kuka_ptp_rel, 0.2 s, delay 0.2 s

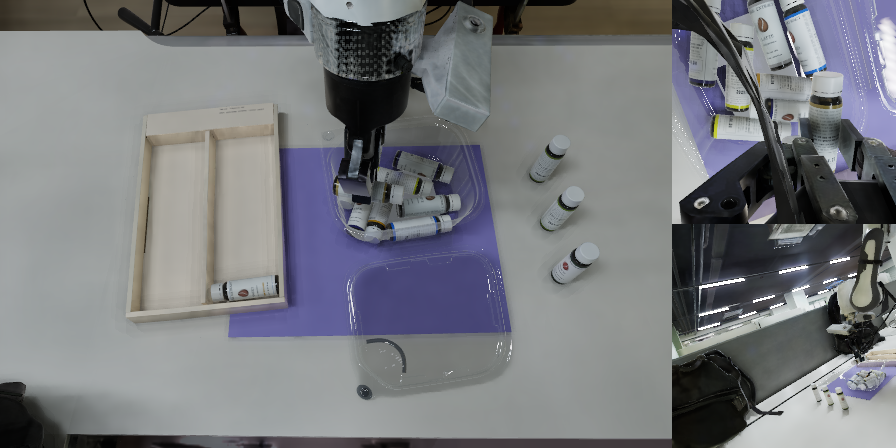R joints -37 28 27 -131 -31 164 118, 562 -51 93, 17 3 -98, 96 -23 16, 21. Camera 836 -81 553, -44 0 -90, 1 100 -1

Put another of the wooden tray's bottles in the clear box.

PTP_REL {A1 2.34, A2 0.44, A3 0.54, A4 0.21, A5 1.72, A6 -3.00, A7 3.98}
GRIP(0.0)
